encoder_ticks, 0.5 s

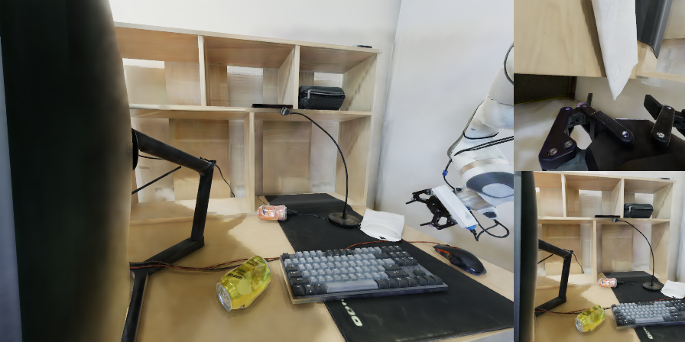R joints -18 55 -22 -87 102 133 -33, 698 -373 46, 75 20 -64, 62 14 77, 88. Camera 128 383 340, 97 -16 -16, -16 -99 0
1845,2677,1796,1059,3205,3562,1676,88

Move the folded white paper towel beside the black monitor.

1845,2685,1795,1069,3214,3567,1668,88
